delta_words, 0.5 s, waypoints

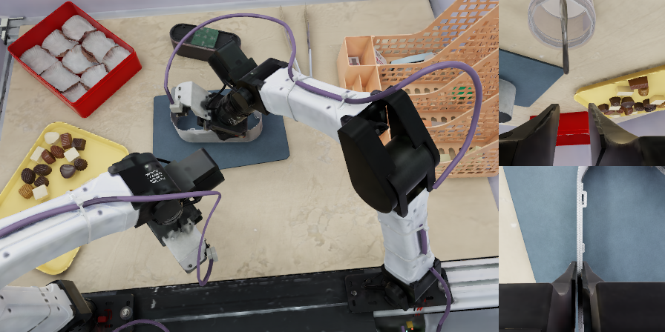R -67 751 371, -55 83 1, 0 -1 100, 2. L -177 695 209, -15 98 16, -78 -1 -63, 30. Camera 803, -1 93 37, 100 1 0

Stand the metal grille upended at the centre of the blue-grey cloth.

R right 1 down 2 tipnear 1 cw 1 open 28 L right 1 up 1 away 1 tipaway 1 tipright 1 open 1
